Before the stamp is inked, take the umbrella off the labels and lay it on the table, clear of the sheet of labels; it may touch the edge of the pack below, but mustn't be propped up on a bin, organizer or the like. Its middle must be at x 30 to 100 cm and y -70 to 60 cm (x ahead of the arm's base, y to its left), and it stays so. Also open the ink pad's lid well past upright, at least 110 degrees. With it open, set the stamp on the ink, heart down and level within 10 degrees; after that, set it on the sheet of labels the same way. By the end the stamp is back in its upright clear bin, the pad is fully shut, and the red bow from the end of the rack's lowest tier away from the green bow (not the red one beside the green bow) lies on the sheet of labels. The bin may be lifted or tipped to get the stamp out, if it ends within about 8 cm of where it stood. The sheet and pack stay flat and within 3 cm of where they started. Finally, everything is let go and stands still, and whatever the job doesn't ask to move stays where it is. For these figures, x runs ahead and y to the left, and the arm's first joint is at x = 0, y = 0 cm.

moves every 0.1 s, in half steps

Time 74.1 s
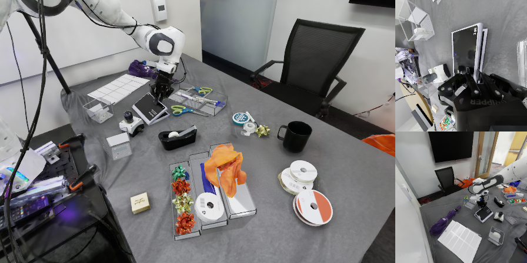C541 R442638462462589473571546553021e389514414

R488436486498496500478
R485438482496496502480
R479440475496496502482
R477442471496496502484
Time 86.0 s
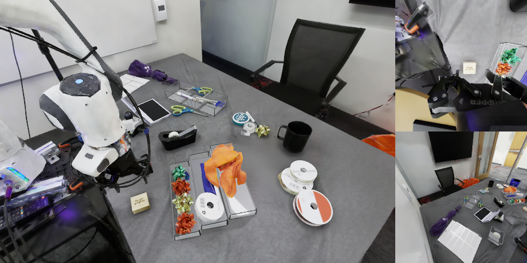C541 R444630335500600502594499533079e377475363

R515532476
R515528478
R515528478
R515526480
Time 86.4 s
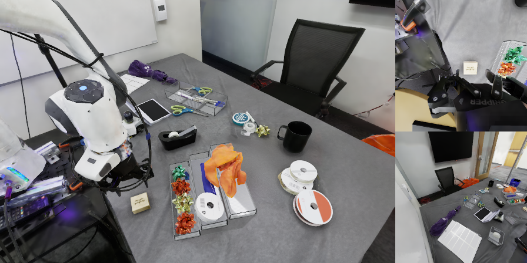C541 R444633334500600502595500533079e380477364

R515522480
R515516482
R514512484
R512510486
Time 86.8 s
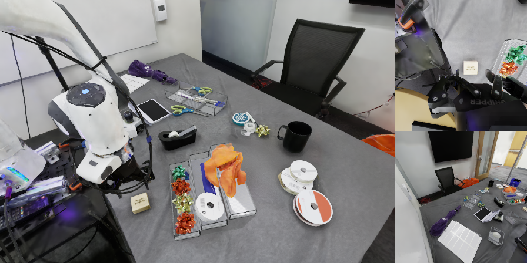C541 R445634333499600501594500533079e382478364

R512508488
R512508488
R510508488
R506506490
